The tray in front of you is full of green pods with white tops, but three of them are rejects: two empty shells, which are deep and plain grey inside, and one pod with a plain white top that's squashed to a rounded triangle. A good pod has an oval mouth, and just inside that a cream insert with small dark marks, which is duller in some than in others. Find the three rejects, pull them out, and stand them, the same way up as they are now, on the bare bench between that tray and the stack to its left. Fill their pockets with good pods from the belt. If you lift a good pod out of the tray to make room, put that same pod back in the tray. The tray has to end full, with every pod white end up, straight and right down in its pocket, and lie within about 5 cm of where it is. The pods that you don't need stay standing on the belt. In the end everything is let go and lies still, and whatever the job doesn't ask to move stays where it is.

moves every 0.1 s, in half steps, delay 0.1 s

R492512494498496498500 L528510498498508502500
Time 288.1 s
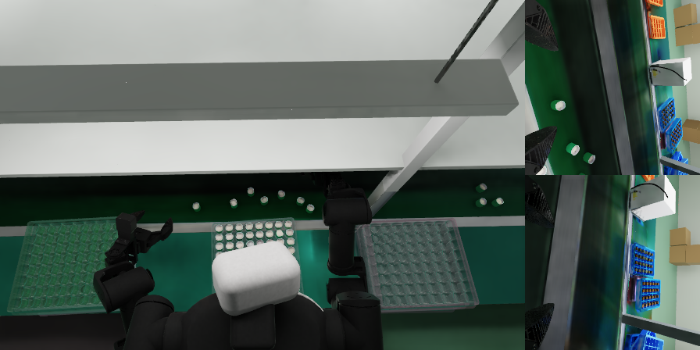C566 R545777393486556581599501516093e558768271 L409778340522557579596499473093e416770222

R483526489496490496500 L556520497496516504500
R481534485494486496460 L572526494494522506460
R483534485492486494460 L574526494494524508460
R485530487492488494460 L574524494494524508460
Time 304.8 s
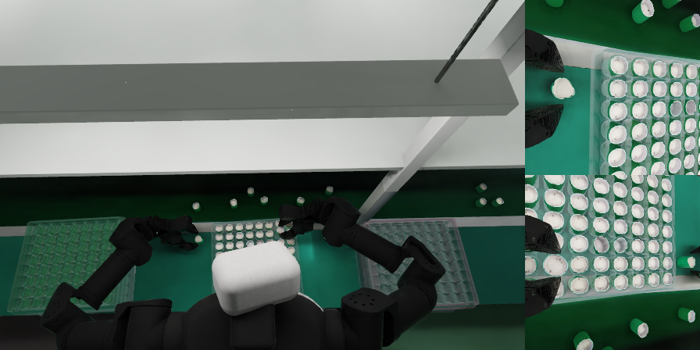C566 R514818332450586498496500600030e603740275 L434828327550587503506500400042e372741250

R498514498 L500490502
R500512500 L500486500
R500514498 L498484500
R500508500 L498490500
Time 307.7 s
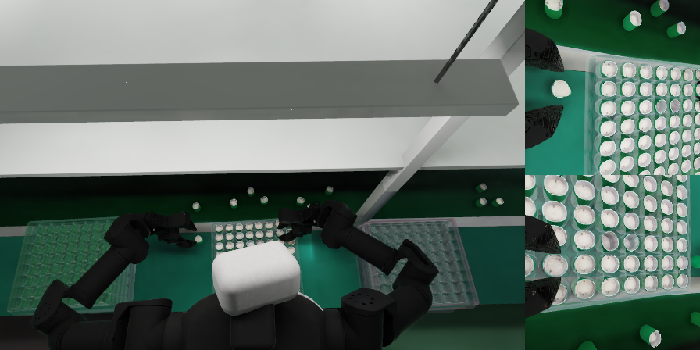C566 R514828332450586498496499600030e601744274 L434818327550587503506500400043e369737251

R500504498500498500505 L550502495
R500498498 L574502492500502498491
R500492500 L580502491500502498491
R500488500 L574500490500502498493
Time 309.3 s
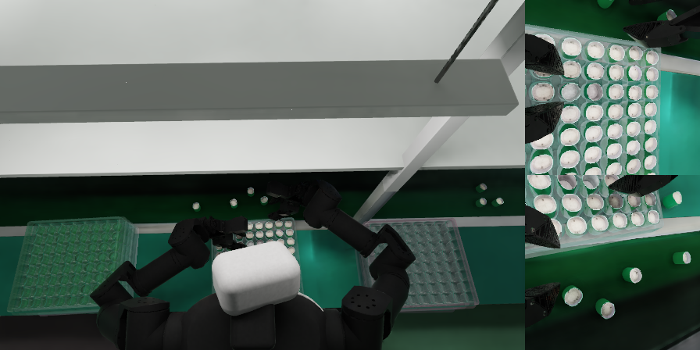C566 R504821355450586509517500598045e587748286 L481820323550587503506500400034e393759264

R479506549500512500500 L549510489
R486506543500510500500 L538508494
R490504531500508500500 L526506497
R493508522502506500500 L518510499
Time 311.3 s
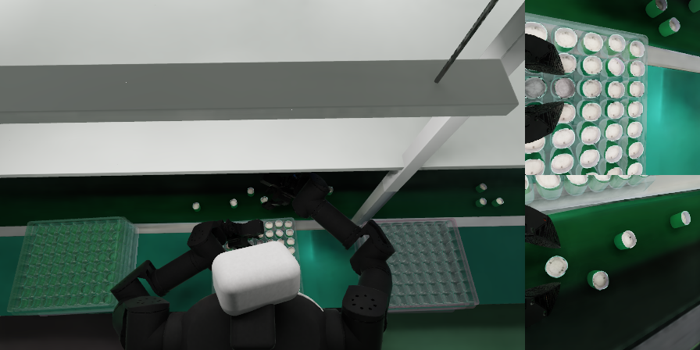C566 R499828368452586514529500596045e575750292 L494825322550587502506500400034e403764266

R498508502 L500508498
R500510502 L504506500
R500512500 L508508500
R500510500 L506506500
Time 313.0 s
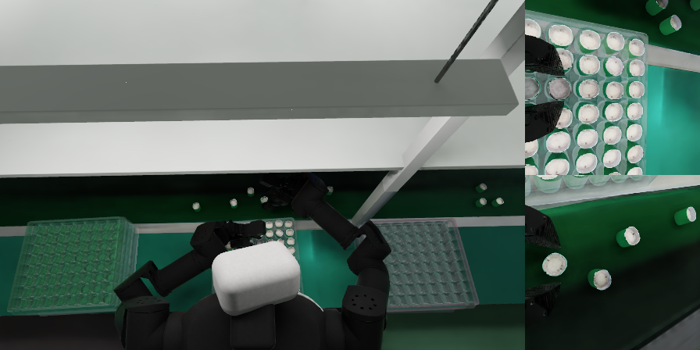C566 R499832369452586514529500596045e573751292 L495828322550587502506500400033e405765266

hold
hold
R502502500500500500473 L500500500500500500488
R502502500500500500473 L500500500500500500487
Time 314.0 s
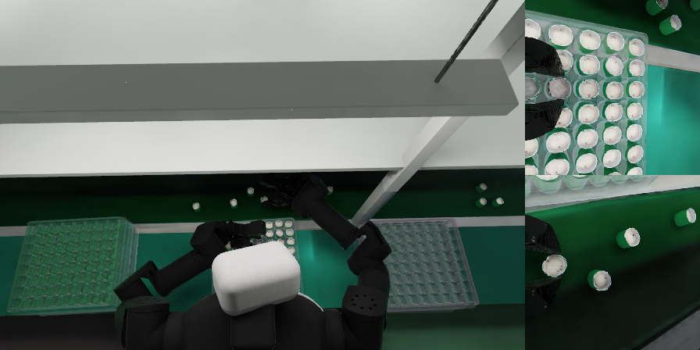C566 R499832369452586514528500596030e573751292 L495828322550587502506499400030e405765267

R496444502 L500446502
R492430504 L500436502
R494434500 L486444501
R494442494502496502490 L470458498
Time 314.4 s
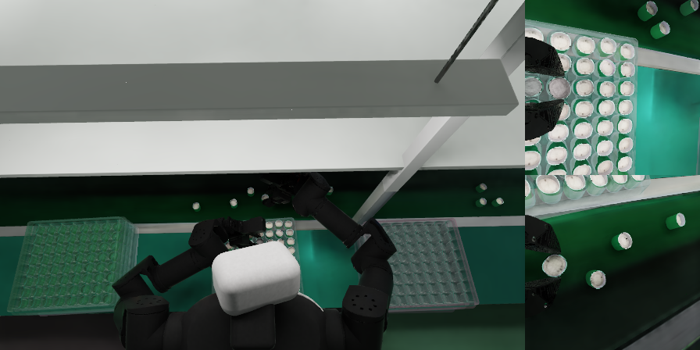C566 R500822368452587514529500596030e576749293 L495818321550587502505499400030e403763269

R493458480502492502490 L444478495
R492468472502492500490 L430488494
R494478468500492500490 L427496492
R490488459498490502490 L429498492
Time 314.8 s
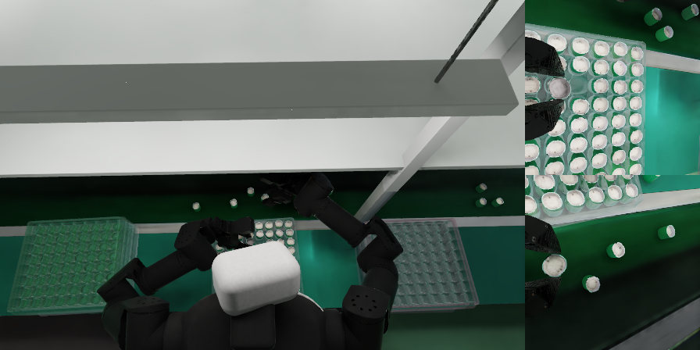C566 R499815364452587513525499597030e580747292 L485814320550587502505500400030e395759265

R493494450498490500490 L427498490
R493498444500488500490 L423500492
R491498442500488500490 L424500494
R491500442500488500490 L422500494
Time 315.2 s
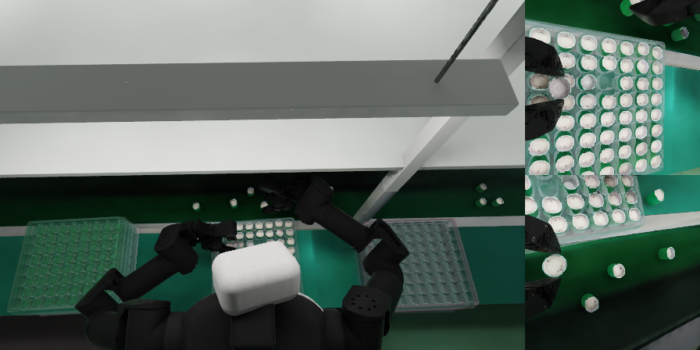C566 R498814355451587510518499598030e584747289 L471814317550586502505499400030e384754257

R489500445500488502490 L424500494
R491502444500488502490 L422500494
R493502444500488500490 L421500492
R491500444500488500490 L419502493e467460454
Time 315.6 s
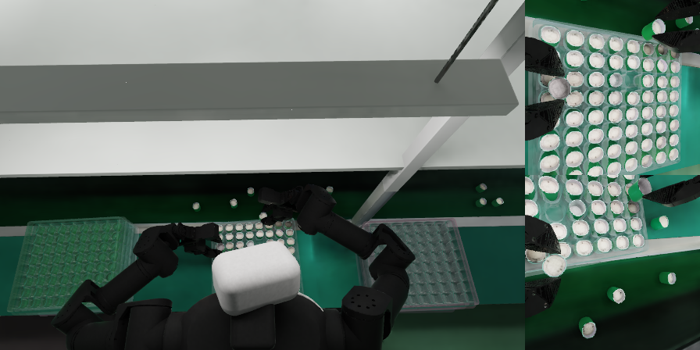C566 R497814344450586506510500599030e588747286 L457814315551586502505499400030e375746248

R491500444500488500490 L419508493e471462456
R493500442498488500490 L421516490
R493500446498488500490 L426518494
R495502452500490500490 L444528495
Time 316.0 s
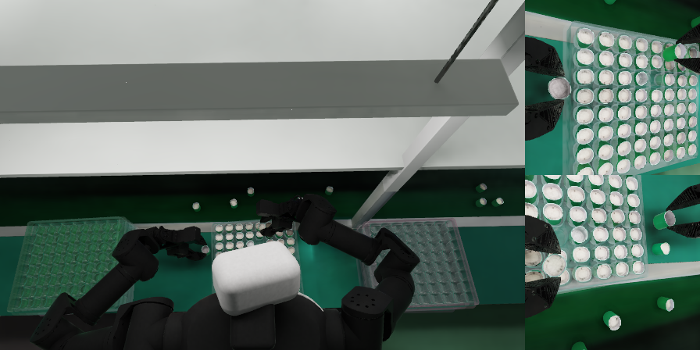C566 R496815333450587501502500600030e591747283 L443816313551586502505500400030e370739241

R494504458500492500490 L462534496
R494504464500492500490 L472534496
R494502472500494500490 L478528499
R497504480 L486524501
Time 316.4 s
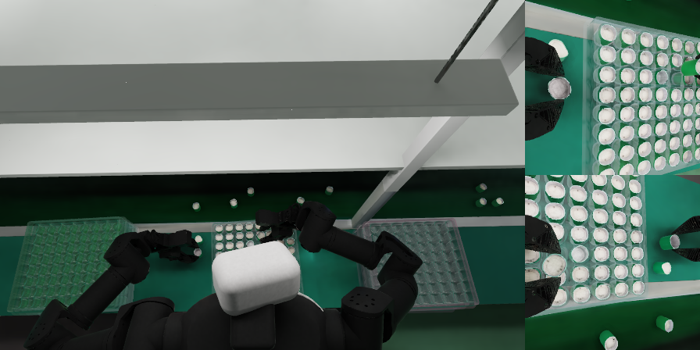C566 R495816326450587498497500600030e592748281 L435822312550586502505499400030e369737238

R495506486 L496522500
R497506490 L500518500
R498504492500498502490 L500514502
R498502492 L500512502
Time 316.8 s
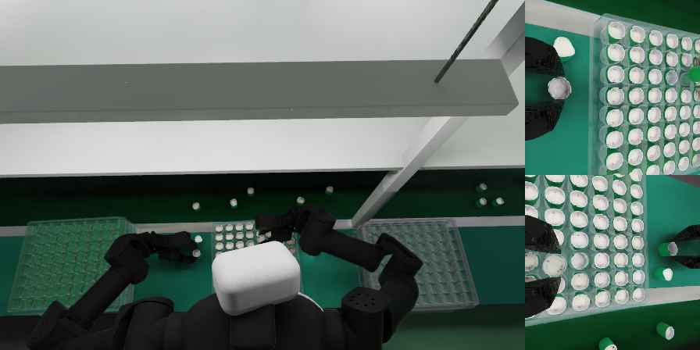C566 R495817323450587498496500600030e593748279 L434825312550587502505499400030e369738238

R498504494 L502512502
R498504494 L502514502
R498502494500498500490 L500512502
R498500496 L500506502
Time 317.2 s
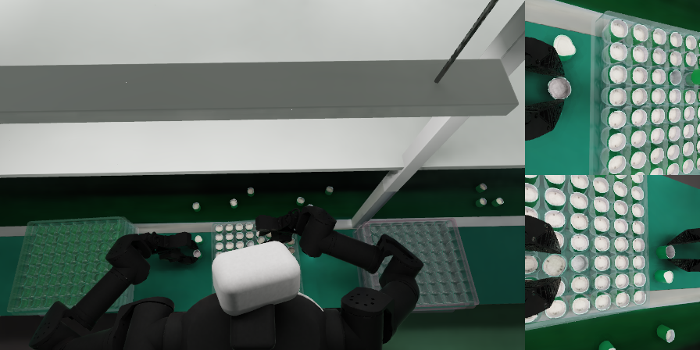C566 R495818322450587497496501600030e593748279 L434828312550587502505499400030e370739238

R496498498
R496496500
R496496500
R496496500
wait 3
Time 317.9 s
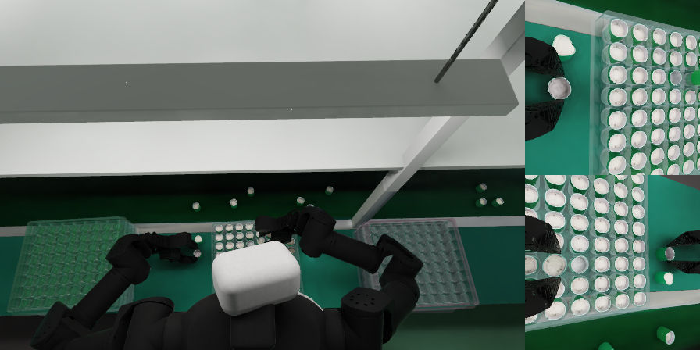C566 R494818322450587497495500600030e593748279 L434828313550586502505500400030e370739238

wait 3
R500506500 L498502500500500500514
R498510500 L498502500500500500514
R498512498 L500500500500500500511
R500512498 L504496500500500500505
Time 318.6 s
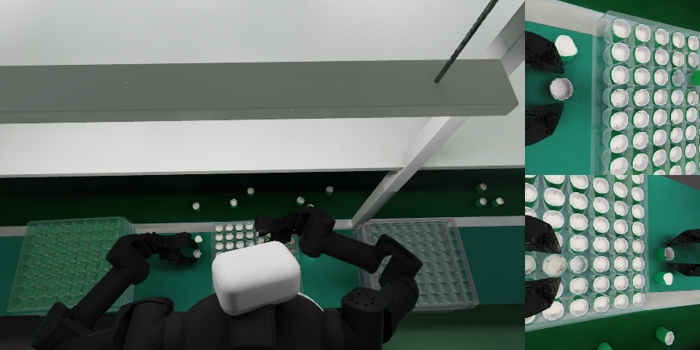C566 R494818322450586497495500600030e593748279 L434829313550587502506500400040e370739238

R502514498 L502496500
R502516500 L502494500
R502516498 L500490500
R500516498 L500488500
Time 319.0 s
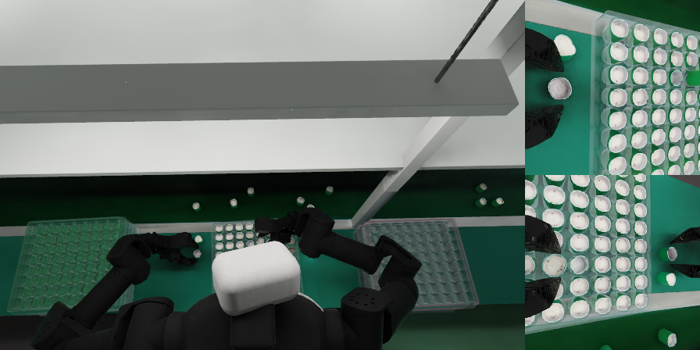C566 R494821322450586497495500600030e593749278 L434828313550587502506500400043e370739238

R500516500 L498486500
R500510500 L498490500
R502510500 L498490500
R502512498 L498488500
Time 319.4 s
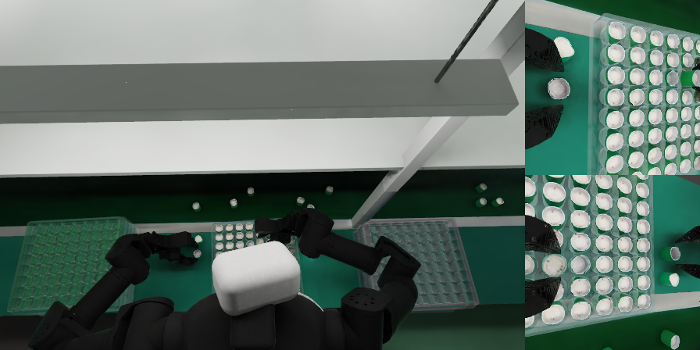C566 R494823322450586497495500600030e592750278 L435826313550587503506500400043e370738238

R502516498 L498484500
R502512498 L496490500
R500510498 L498490500
R500512500 L498488498
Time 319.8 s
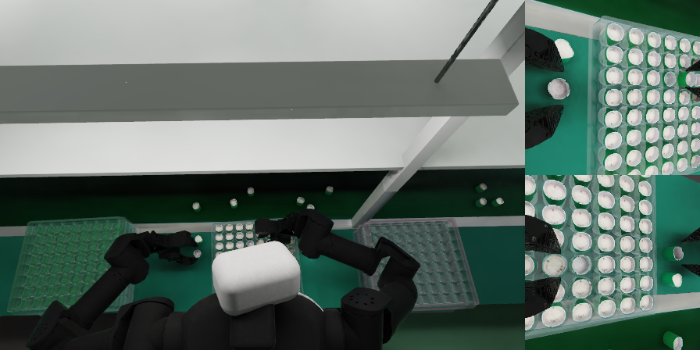C566 R494825322450586497495500600030e592750278 L434824313550587503506500400043e369737238

R500516500 L498484500
R502512498 L498490500
R502510498 L498490500
R502512498 L498488498
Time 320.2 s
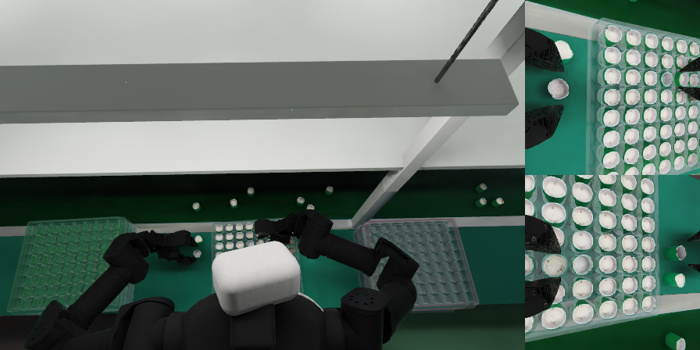C566 R494826322450586497495500600030e592750277 L434822313550587503506500400043e369737238

R502516500 L498486500
R502512498 L498490500
R504510500 L498494500
R506508500
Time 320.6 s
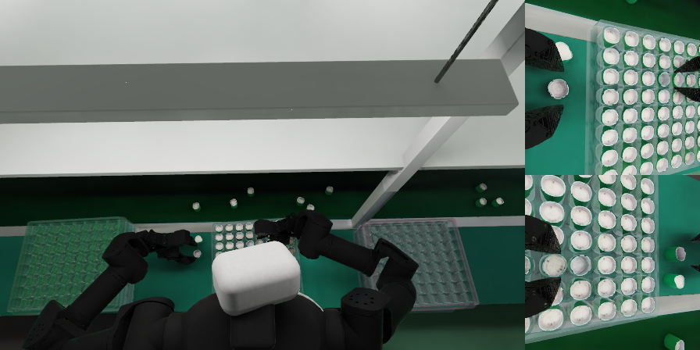C566 R493827322449586497494500600030e591751277 L434821313550587503506500400043e368736238

R506508500
R506508500
R506508500
R506508500
R506508500
R506508500
R506508500500500498514 L514500501
R506508500500500498505 L528500504
R506500500 L550500507502500498490
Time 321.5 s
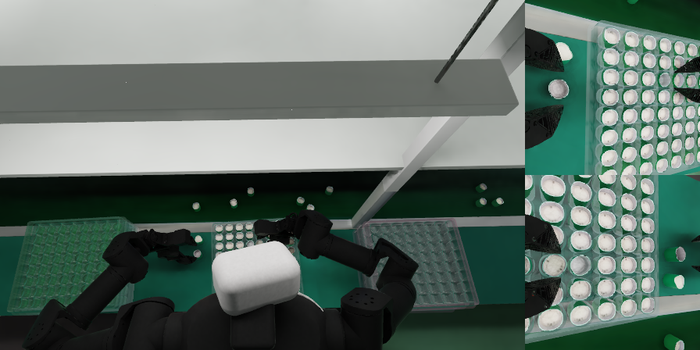C566 R493827322449586497494500600032e591751277 L435820313549587502506499400043e369737238

R508494502 L563500508502500498490
R504476506 L573500508500502498493
R499460510 L577498510
R484464537502502500512 L575498512
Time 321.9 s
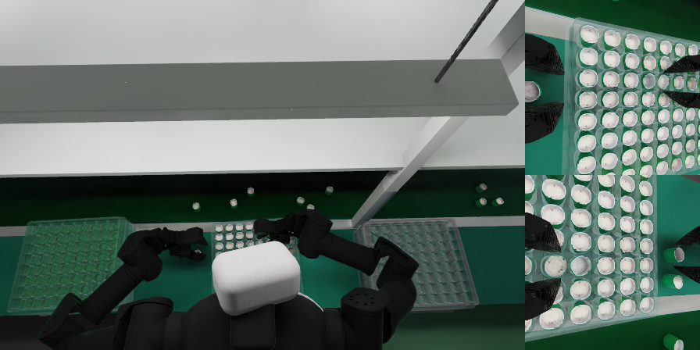C566 R493824322450587497494501600034e591750279 L446821315549587503506500400034e373743242

R471474556500502500512 L573498510
R475486546500502500510 L550500505
R477496547 L546498505
R471504556 L546500507
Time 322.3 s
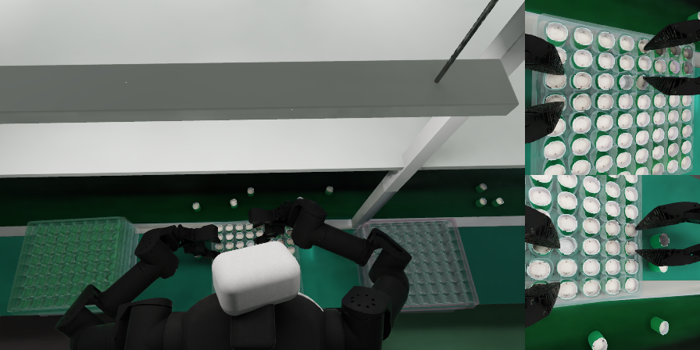C566 R488820330450586497495500600045e586750285 L457821317550587503506500400034e379750247

R467500562 L552500507
R467502562 L552500505
R466504564 L552500507
R467502560 L550500505
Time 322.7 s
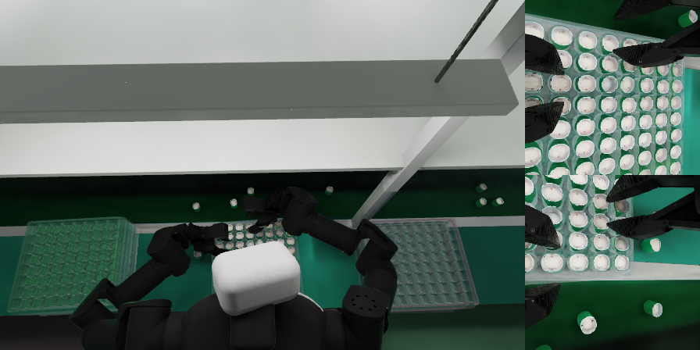C566 R482820342450586497495500600046e577749292 L466821318550587503506500400034e384755252

R469502560 L548502507
R468504564 L550506507
R469504560 L546506505
R475510554 L540508504
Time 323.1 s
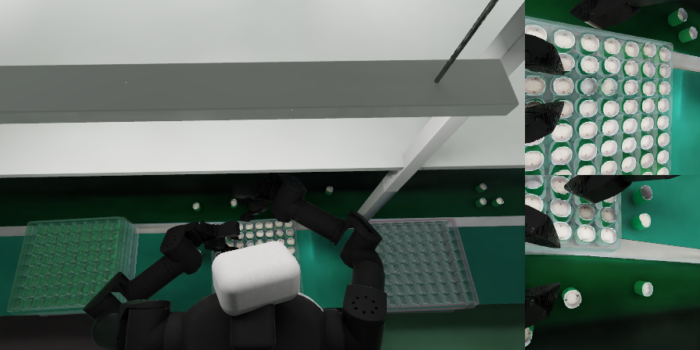C566 R474820353450586497495500600046e566747298 L475821320550587503506500400034e390759256

R479514545 L532508504
R482514537 L526508505
R486512531 L520506503
R493510522 L514506503
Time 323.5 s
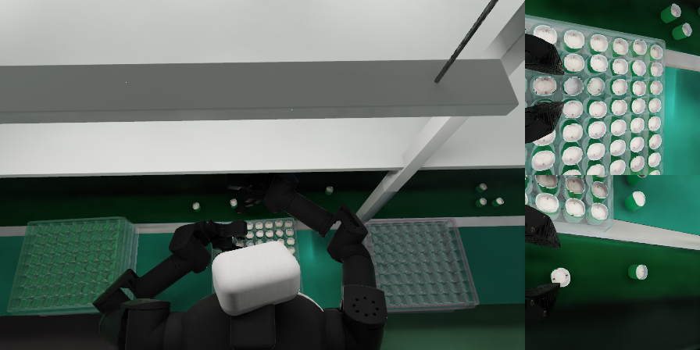C566 R469822362450586497495500600046e556745302 L481822320550586502505499400034e394761259

R497512514 L512508503
R498516508 L508508504
R498516506 L508508502
R500514506 L508508504
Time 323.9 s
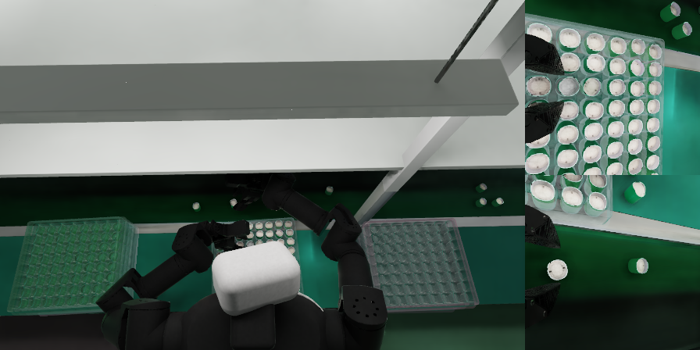C566 R468825364450586497495500600046e552744303 L482824320550587502506499400034e396762260

R500514506e494490508 L508506502
R498512506e494490508 L506506504
R500512508 L508506504
R500510506 L506506502
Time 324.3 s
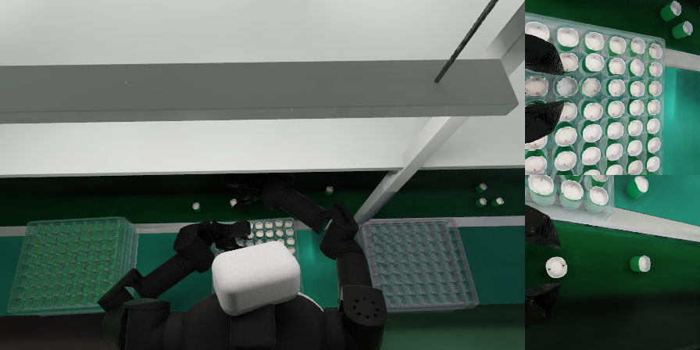C566 R468827365450587497495500600046e551743304 L483825321550587502506499400034e396762260

R502506502 L504502502
hold
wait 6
R500506502 L502502500
R500510502 L502504500
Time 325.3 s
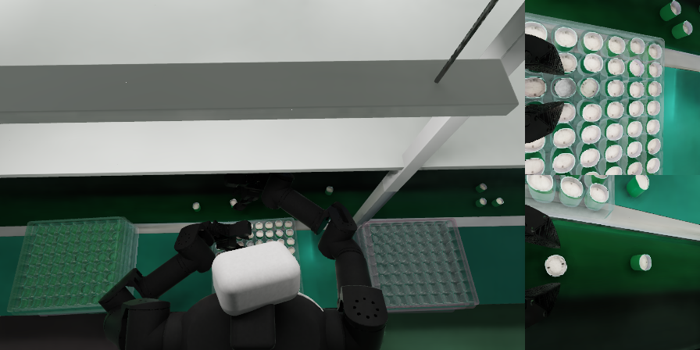C566 R468828366450587497495500600046e550743304 L484825321550587502505500400034e397763260

R498510500 L502508500
R496510498 L500510500
R496510496 L504510498
R496510496 L508510498
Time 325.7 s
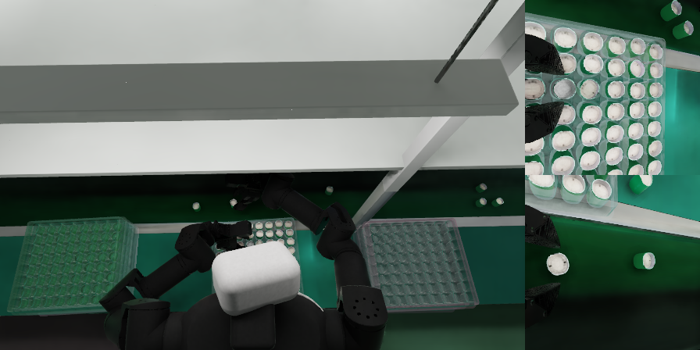C566 R468830366450587498495500600046e549743304 L484827321550587503505500400034e397763260

R496508498 L508508498
R496508498 L508506500
R498508498e498492506 L510506499
R498506498e500492506 L508506500
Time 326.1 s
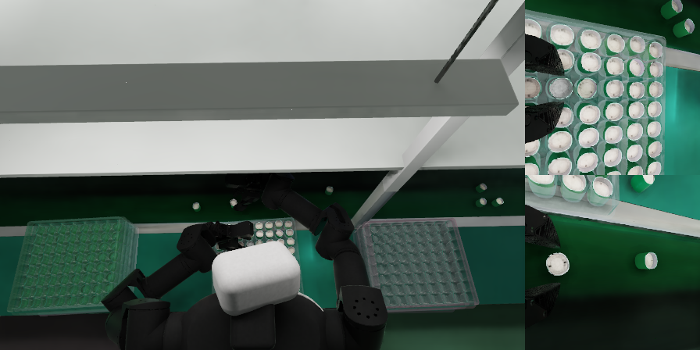C566 R467831366450586497495500600046e548743304 L485828321550587502505500400033e398764260

R500500500 L500500500
R500500500 L500500500
hold
hold
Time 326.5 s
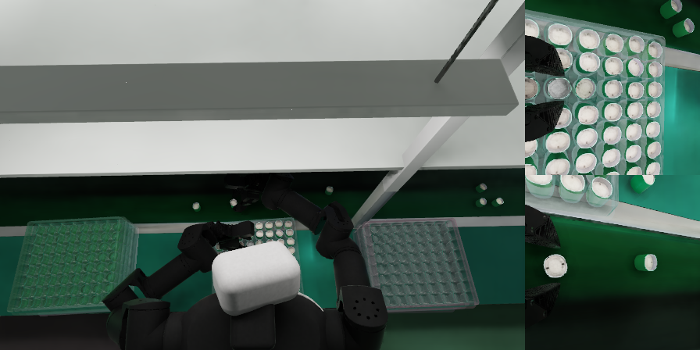C566 R467832366450587497495500600046e548743305 L486828321550587502505500400032e399764260

hold
R500500500500500500472 L500500500500500500488
R500500500500500500472 L500500500500500500488
R500500500500500500478 L500500500500500500490
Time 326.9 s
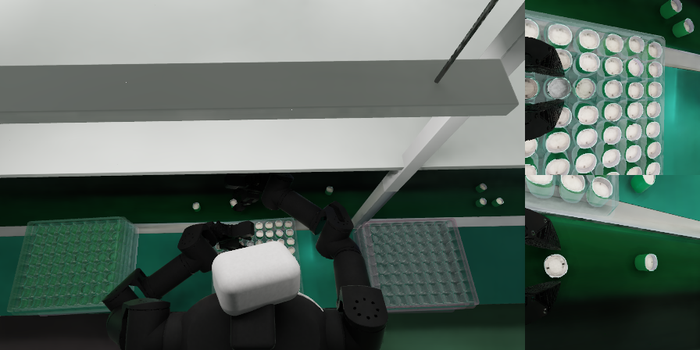C566 R467832366450587497495500600035e548743305 L486828321550587502505500400029e399764260

R500500500500500500489 L500500500500500500492
R500500500500500500489 L500500500500500500492
R500500500500500500489 L500500500500500500492
R500484500 L500484500
R500466500 L500466500
R498446502 L500446500
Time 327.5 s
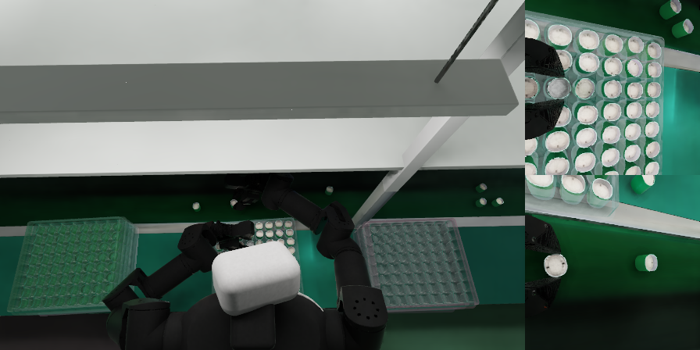C566 R468831365451587497495500600030e549742305 L486826321550587502506499400029e399763261

R496432504 L498438500
R498432498 L484446493
R500438492 L465458488
R507456478 L443478479
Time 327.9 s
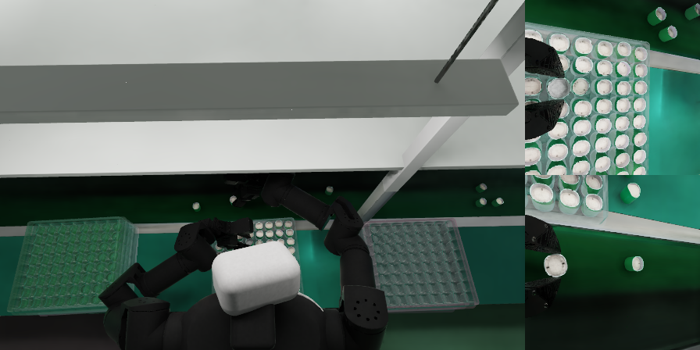C566 R468819365451587497495500600030e555740306 L484816320550586502505500400029e396761262

R510470467 L432490472
R514478461 L426498468
R515488451 L426498470
R517494447 L426500472
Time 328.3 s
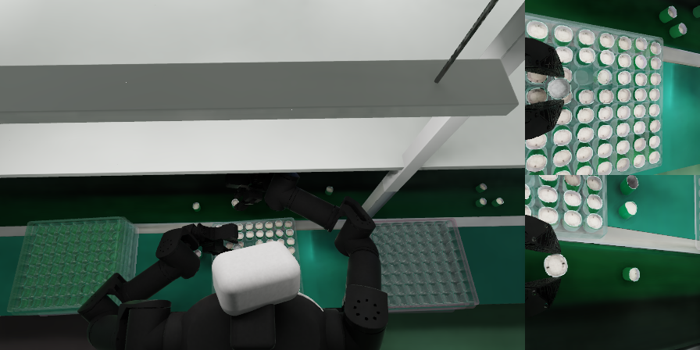C566 R471814358451587498495500600030e563740305 L472814314551586502505500400029e386756254

R519500443 L426502470
R510500461 L449500481
R510500461 L449500481
R515498453 L441498477
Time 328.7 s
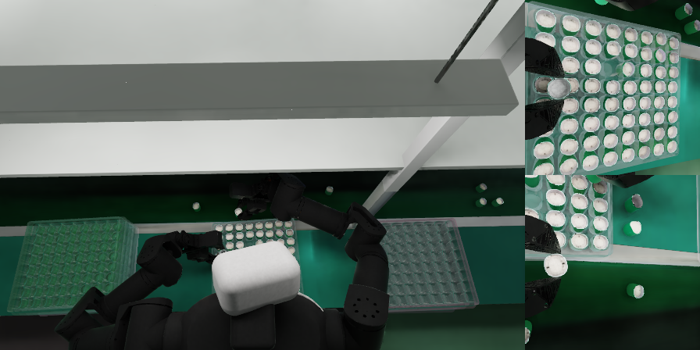C566 R474814349450587498495500600030e570742301 L461814309550586502505500400029e377749243

R521500443 L424502470
R512500463 L449502483
R512500463 L451506481
R517500455 L442508475
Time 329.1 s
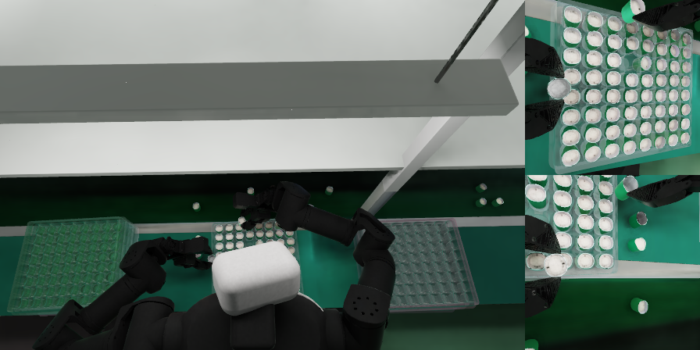C566 R477814340450587498495500600030e576744297 L450814305551586502505500400029e371740235

R521502441 L424514470
R510500463 L449510481e494476462
R510500465 L463522486e503494474
R512502465 L473532489
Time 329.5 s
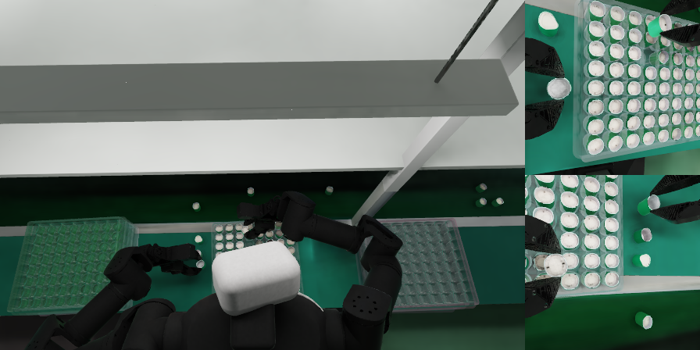C566 R480814331450587498495500600030e581746293 L440816300550586502505500400029e369734227

R514504459 L469536488
R510502467 L475528491
R507504478 L486524497
R505506486 L494522500
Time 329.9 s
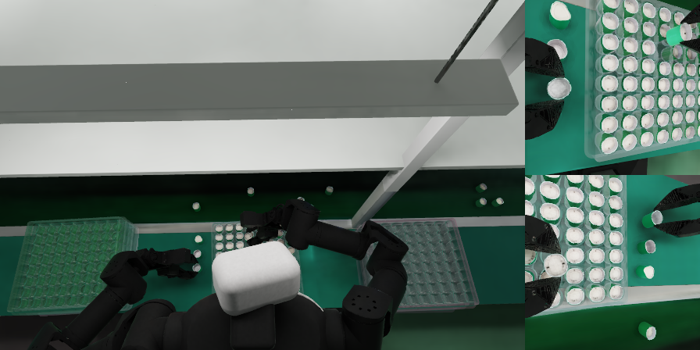C566 R483815325450587497495500600030e585746289 L436822298550586502505500400029e369733225

R503508490 L500518498
R504506492 L500516498
R502504492 L498514500
R502504494 L498512500
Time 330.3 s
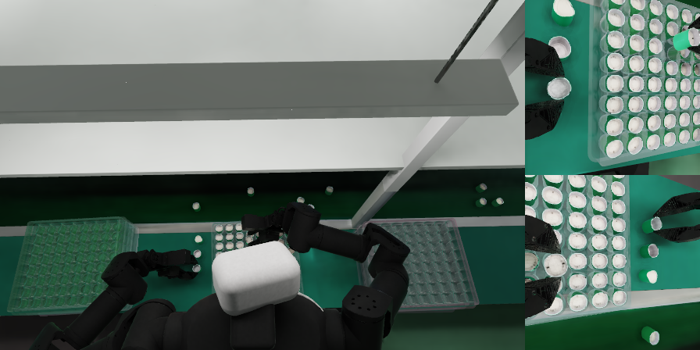C566 R484816323450587497495500600030e586747287 L435826298550586502505500400029e370734225

R500504494 L500512500
R502504494 L500512500
R500502496 L500508500
hold
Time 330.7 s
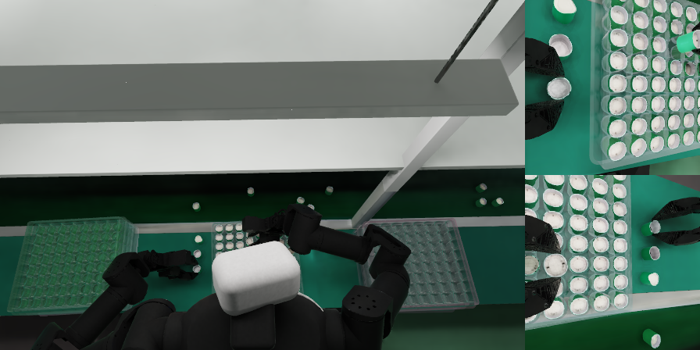C566 R484817321450587497495500600030e587747287 L435828298550586502505500400029e370735225

hold
hold
R498504500 L500502500500500500515
R498510500 L500502500500500500515
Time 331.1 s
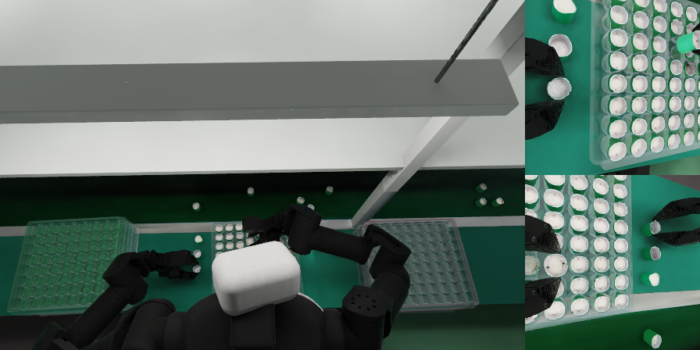C566 R484817321450587497495500600030e587747286 L435828298550586502505500400029e370735226

R500510500 L500500500500500500512
R500510500 L500498500500500500505
R498512500 L500496500
R498514500 L500496500
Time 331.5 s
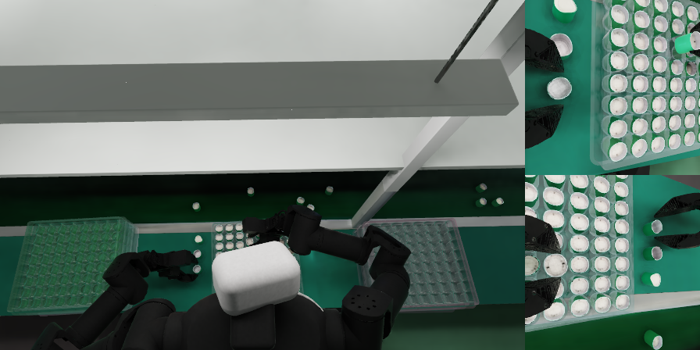C566 R484819321450587497495500600030e587748286 L435828298550586502505500400042e370736225

R498508500
R498508500 L500492500
R498510500 L500488500
R498514498 L500486500
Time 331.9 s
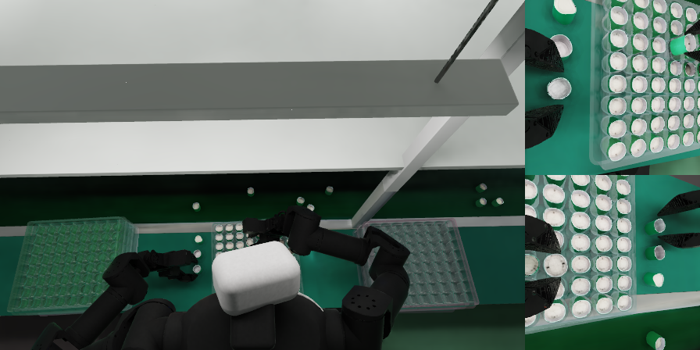C566 R484821321450587497495500600030e586748286 L435827298550586503506500400042e370735225

R498510500 L498492498
R498510500 L498490498
R498510500 L500488498
R498512498 L500486500
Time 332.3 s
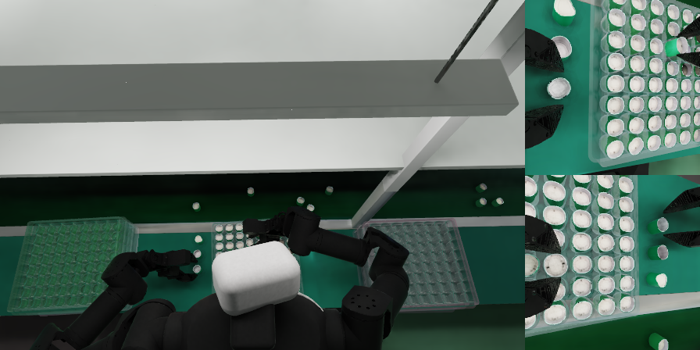C566 R484823321450587497495500600030e586749285 L435826298550586503506500400042e370734225

R498508500 L500492500
R498508500 L498492500
R498510500 L498488498
R498514498 L500486500
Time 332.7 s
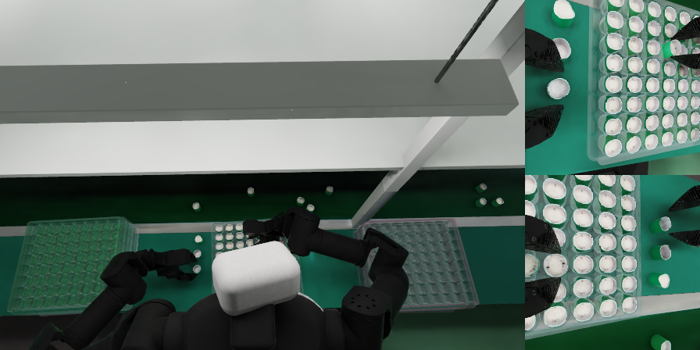C566 R484825321450587497495500600030e586749285 L435824298550586503506500400042e369734225

R498510500 L500490500
R498508500 L500490498
R498510500 L500490498
R498514500 L500488498
